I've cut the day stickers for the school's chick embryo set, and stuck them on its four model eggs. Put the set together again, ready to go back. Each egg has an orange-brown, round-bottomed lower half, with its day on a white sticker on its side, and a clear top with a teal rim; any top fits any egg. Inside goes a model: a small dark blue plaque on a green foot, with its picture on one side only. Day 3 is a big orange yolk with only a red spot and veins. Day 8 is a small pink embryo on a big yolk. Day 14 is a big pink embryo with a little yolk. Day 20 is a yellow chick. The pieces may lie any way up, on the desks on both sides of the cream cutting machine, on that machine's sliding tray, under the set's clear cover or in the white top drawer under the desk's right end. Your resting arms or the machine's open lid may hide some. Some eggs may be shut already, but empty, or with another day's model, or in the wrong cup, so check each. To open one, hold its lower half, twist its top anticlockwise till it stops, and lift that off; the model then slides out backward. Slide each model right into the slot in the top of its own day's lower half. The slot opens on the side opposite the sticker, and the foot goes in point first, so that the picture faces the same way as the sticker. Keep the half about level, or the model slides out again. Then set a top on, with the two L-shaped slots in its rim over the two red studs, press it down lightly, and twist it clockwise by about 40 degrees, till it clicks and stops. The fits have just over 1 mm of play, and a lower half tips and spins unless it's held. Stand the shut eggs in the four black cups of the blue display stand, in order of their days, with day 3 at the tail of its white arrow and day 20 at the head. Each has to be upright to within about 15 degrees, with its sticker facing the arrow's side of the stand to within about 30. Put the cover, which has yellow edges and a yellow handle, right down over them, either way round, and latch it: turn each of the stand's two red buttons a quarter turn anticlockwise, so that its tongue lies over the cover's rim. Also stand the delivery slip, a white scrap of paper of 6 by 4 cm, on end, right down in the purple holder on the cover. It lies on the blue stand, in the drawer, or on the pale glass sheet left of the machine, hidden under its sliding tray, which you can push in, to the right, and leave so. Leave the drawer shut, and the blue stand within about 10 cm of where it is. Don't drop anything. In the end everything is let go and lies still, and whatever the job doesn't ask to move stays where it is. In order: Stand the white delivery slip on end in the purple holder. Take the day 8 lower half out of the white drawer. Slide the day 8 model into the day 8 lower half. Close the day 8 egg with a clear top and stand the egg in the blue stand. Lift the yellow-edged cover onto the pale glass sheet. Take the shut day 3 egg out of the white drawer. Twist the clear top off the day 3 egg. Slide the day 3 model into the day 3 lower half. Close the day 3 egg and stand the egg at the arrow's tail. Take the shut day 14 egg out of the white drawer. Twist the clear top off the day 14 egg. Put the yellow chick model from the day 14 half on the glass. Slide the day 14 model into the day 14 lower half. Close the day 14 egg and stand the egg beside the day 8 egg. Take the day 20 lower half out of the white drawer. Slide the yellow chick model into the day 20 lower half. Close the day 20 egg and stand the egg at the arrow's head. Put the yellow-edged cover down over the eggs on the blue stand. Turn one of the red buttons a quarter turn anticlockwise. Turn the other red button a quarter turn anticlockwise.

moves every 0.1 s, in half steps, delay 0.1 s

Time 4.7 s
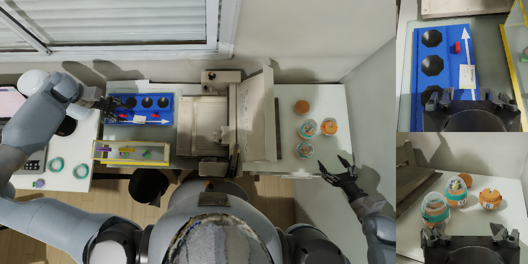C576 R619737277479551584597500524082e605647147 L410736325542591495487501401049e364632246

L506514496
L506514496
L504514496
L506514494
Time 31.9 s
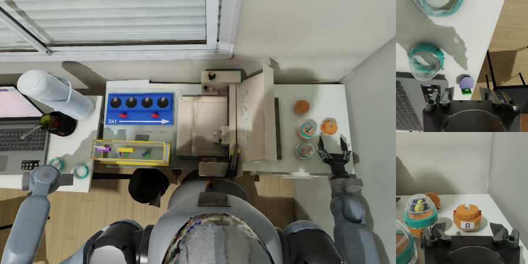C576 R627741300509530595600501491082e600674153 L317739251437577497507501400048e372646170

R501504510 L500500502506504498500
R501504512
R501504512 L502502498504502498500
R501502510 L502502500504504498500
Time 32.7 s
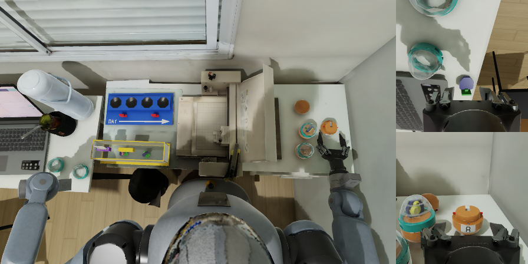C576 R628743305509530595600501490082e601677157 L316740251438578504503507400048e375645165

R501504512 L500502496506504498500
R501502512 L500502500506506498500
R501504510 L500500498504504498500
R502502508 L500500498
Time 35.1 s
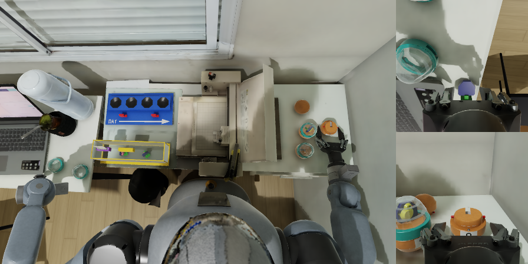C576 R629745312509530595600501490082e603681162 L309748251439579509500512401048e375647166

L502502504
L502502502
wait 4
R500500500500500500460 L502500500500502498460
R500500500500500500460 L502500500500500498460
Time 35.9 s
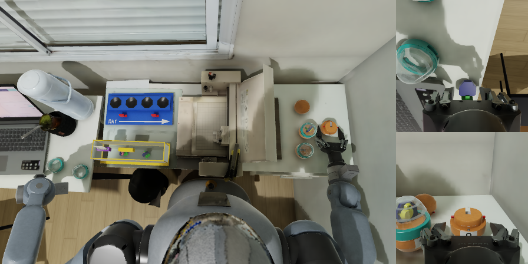C576 R629745312509530595600501490077e603681162 L310748251439579510500512401043e375647166

R500500500500500500460 L498498500502500500463
R498500500500500500460 L498498500502500500470
R498500500500500500460 L498498500500500500470
R500500500500500500460 L500498502500500500470
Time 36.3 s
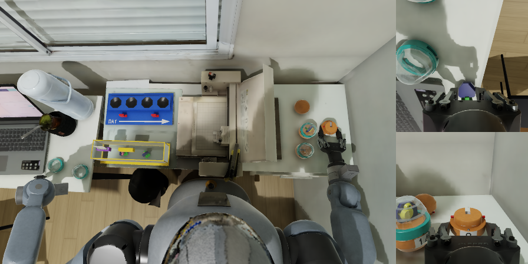C576 R629745312509530595600501490064e603681162 L309748251440579510500512401031e375647165

hold
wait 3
R498468502500500502490 L502476500
R498434502 L502454500
R493394514503500510490 L521434509505502490490
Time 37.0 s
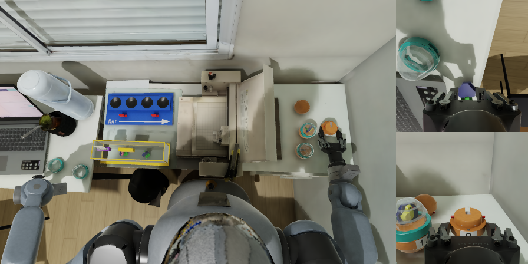C576 R629742312509531595599502490064e603680161 L309745251440579510500512401031e376647164

R487380521505500518490 L543426517509504481490
R480390525507498516490 L547434521511504481490
R481410523505496512490 L549454519511502485490
R485422521503496512490 L551464519509502485490
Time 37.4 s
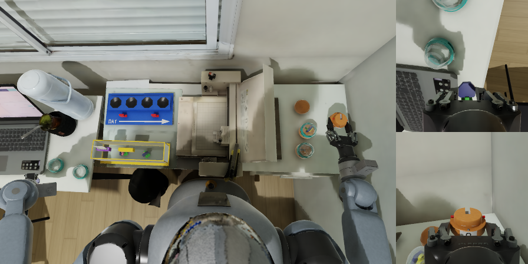C576 R627723315506530595599513489064e605674158 L317733254450585516500518402031e380646159

R491444515502498506490 L533476512507502488490
R489444515502498506490 L531476516507502488490
R487436515501496510490 L545476515507502484490
R487418523503496510490 L551468523509502485490
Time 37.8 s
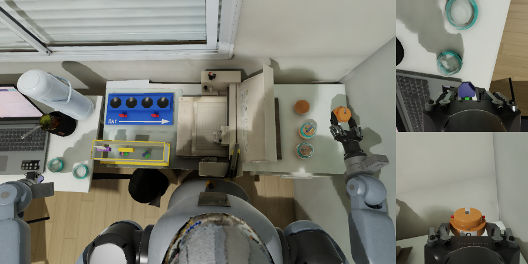C576 R625712318503531595598520491064e606673159 L325728257459589521501523403031e383646156

R489444515504496506490 L533478514505502490490
R487444515504496504490 L533478514505502488490
R483436517502494508490 L545476517507500484490
R479418523502494508490 L551468521509500483490
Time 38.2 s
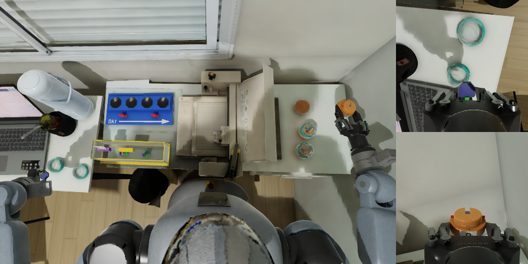C576 R622701321498530595596526494064e608671160 L334723260468592525503527404031e384647155

R485444515502496506490 L535480514507502488490e500484496
R475448513504494504490 L531480514507502490490e498478496
R463446510502492508490 L541478511505500484490
R453430515502492508490 L549470517505500482490
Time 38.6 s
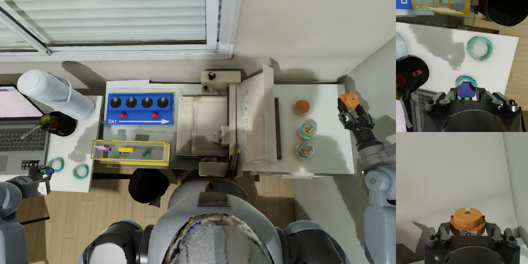C576 R618690323493530595595531497064e611670162 L342718264478593530505532405031e384646155

R467450510502494504490 L529480512505502490490
R459458508504492502490e520470503 L531480514505502490490e496476500
R448460505502490504490e524462503 L543476517505500484490e496470500
R434456504500488504490 L545472517505500484490
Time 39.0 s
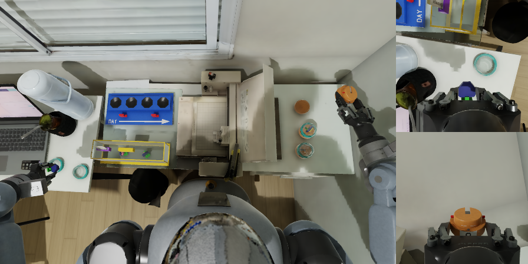C576 R610681325487529595594535502064e613668163 L350713267488593534508535407031e384644154

R456468501500494504490 L529482510505502490490
R452472501502492502490 L529482512505502490490
R440472500502488504490e518466505 L539478514505500484490e496472502
R426466499502486504490e524458507 L545472519505500482490e494464504
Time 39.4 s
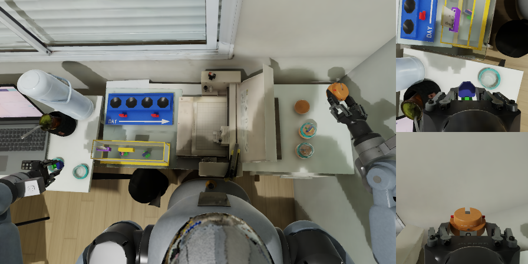C576 R600676325480529594592538507064e616665165 L358709270498593537511537408031e384643155

R450482497500490502490 L526484508501500490490
R448484495500490500490 L526484508503500490490
R436484494500488502490 L537480512503500486490
R420480495502484502490e519472511 L541474517505500484490e496478504
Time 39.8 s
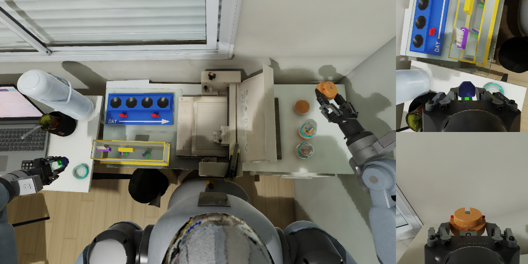C576 R588672324473529592591540514064e619660166 L365705272507592540515538409031e383638155

R448486497502488500490e517468509 L529482514503500488490e496468502
R448492493500488500490 L526484508501500490490
R436492492502486500490 L535480512503500486490
R420488491502480500490 L541476515505500484490
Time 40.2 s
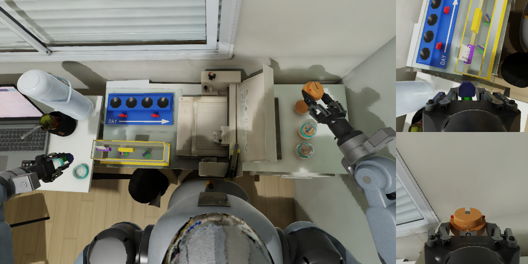C576 R577670323465529589589540522064e622656168 L372700275515589542518539410031e382635156

R446492493502486500490 L527484512503500488490e498482504
R448492493502486498490e517478517 L527482512503500488490e496476506
R434494492502482498490e520474525 L535480512501500486490
R421496489502478498490 L539476516503500484490
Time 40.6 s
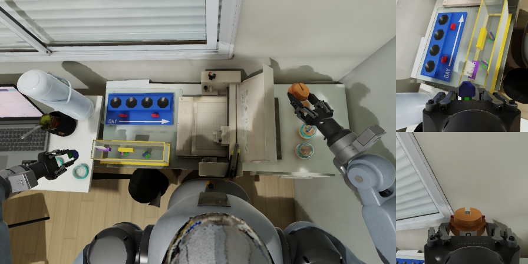C576 R565669322456528585586539532064e624653171 L379696278524586544522540411031e381633156

R448496493502486498490 L527484510503502490490
R446496491502486498490 L527484510503500490490
R434496490504480496490 L537478514503500484490
R421496487504476496490 L545474517503502482490e491492509
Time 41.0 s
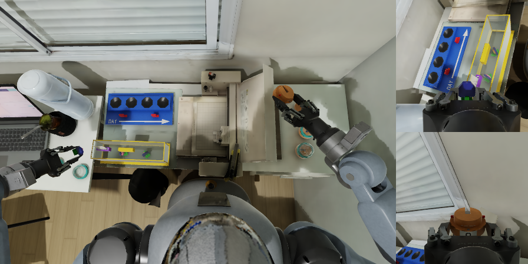C576 R552669320446528579583537542064e628650176 L386692280532583546526539412031e381634157

R450496493502486498490 L527484512501500488490e494488508
R448496493504484496490 L523486509501500490490
R434496492506478496490 L535480514501500486490
R423498489506472494490 L541474517501500482490
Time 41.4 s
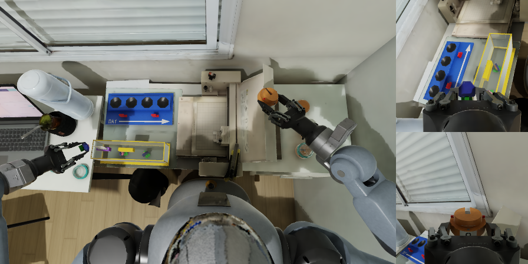C576 R538669318435528571576533556064e632646186 L394687283542578547530537412031e379633159

R456498495502484496490 L525486510501500490490
R458498497504484496490 L525486510501500490490
R440500494506478496490 L537480512503500484490
R434500492506476494490 L541480515503502484490
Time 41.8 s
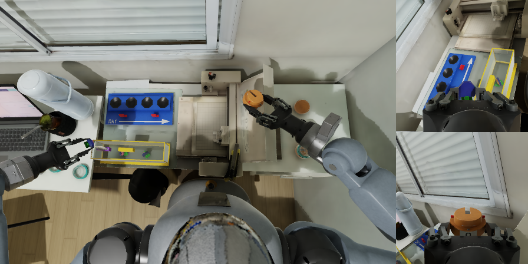C576 R529669316428528563569530566064e635641195 L399684285548573548533536413031e378634160

R436502492506476494490 L539482512501502484490e491496511
R430500492508472494490 L545478515501502482490e489494513
R440502492506476494490 L537484512499500486490
R442504494506476494490 L537484512499500486490
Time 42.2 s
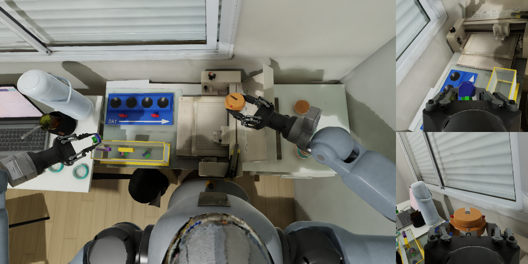C576 R515670314419529551557524578064e638633212 L407679289557566549536533413031e376634162

R434506494508472496490 L543480513499502484490
R448508497506476496490 L535486510501502486490
R448510497506476496490 L535486512501502486490
R438508496510472497490 L541482513499502482490
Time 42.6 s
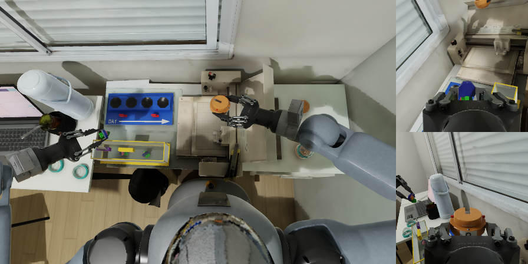C576 R503671313412529537543519588064e636625229 L414675291563560549539530413031e375635165

R450506497508478496490 L533486510499502488490
R452508501508476496490 L533488510499502488490
R438508498510470499490 L543482513499502482490
R454508501508478498490 L534488508499502488490
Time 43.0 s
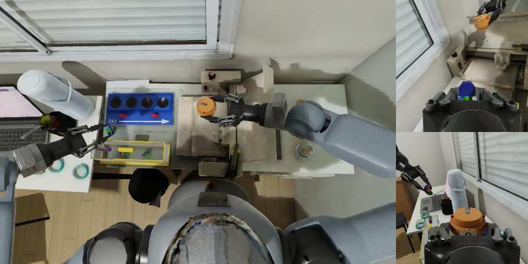C576 R491673311407529521526512596064e631619245 L421671294570553548541525412031e373635167

R456510503508478498490 L531488510499502488490
R440512500510470499490 L541482515501502484490
R456508501508478500490 L532492508499502488490
R460512506508478500490e460510558 L532492508499502488490
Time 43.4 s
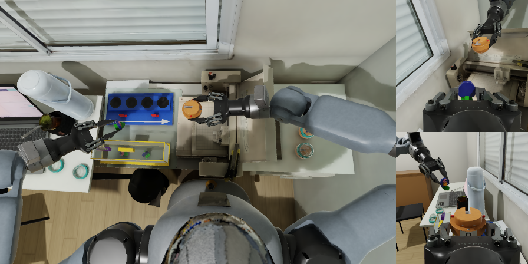C576 R481675310405530506508506599064e621617261 L428668296575546547542521412031e371636170

R444516501510470501490 L541486515499502484490
R428518504512464503490 L551488515499504482490
R435520508512466505490 L549492515497504482490
R461512512508480502490 L530498508499504488490
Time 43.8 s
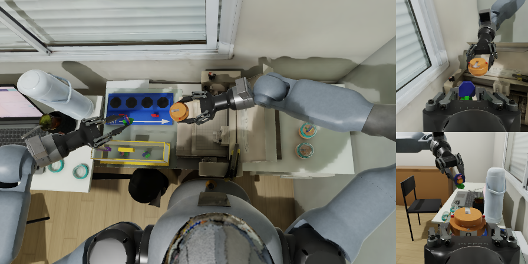C576 R469678309405529486485500599064e610619275 L436665300580537546544516411031e369637174

R467510510508484502490 L524506507498502492490
R464508504508480504490 L525510512498502492490
R460510502506478504490 L527510510498502492490
R475506509504486504490 L520508505498502494490
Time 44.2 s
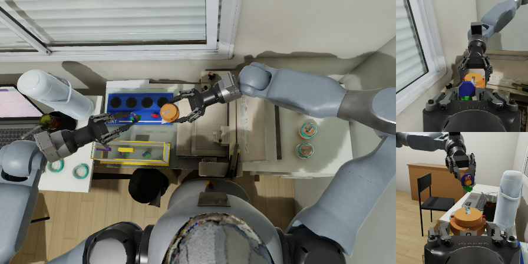C576 R462681309408528473471494595064e600621285 L441666302583532545543513411031e367637178

R479504509504490504490 L514510503
R482504505504490502490 L512514503
R480504501504490502490 L510514503
R484502503504492502490 L510512501
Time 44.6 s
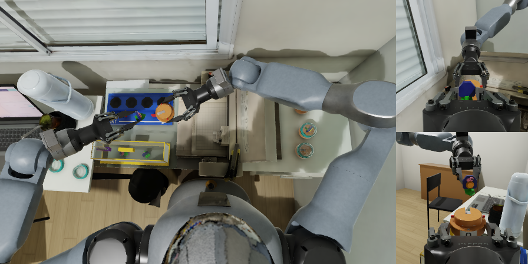C576 R458683310410527466463492592064e593624289 L443667303584531545543512411031e366636180

R488502503502494502490 L510510501
R488500503502494504490 L510512501
R488500501502494504490 L508512500
R486500501502494502490 L508512500
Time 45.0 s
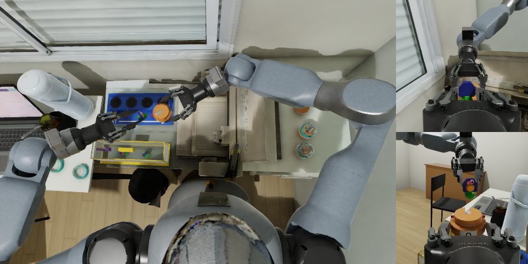C576 R455684310411526462459490590064e589626292 L445669304584531545543512411031e365636182

R490498501 L506508500
R496496502 L504506498
L502504496
L502504496
